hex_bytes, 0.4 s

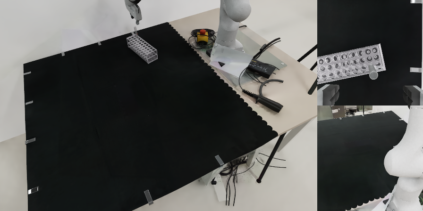R -188 644 1235, 0 100 -1, -42 1 91, 78. Camera 847, -4 78 62, 100 5 0

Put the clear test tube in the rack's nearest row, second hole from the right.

8098047CB8017F7803013
